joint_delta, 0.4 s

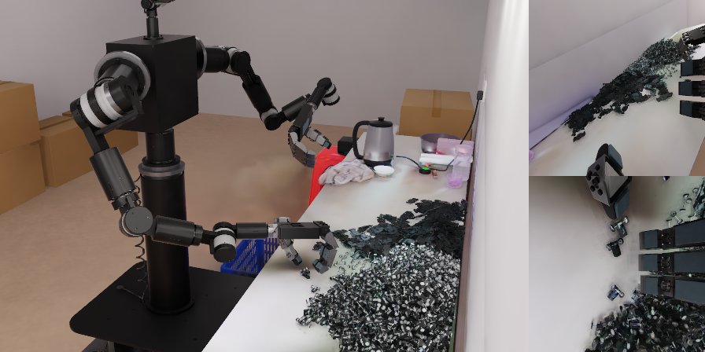R joints 115 -66 -126 -54 51 -16 -36, 522 -142 33, 5 -14 -99, -98 17 -7, 41, tips -109 -65 131, -108 -111 131, -85 -131 131, -61 -149 125. L joints -83 -44 -144 93 -99 -135 -28, 421 437 234, 94 0 -35, 1 -100 3, 114, tips -112 41 144, -161 175 130, -136 197 130, -109 215 121. Camera 932 -1682 907, -32 88 -34, 94 34 0

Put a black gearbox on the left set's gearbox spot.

R468449571524501472429499t500500500i500500500m499499500 Li500500500m501499500r500499500
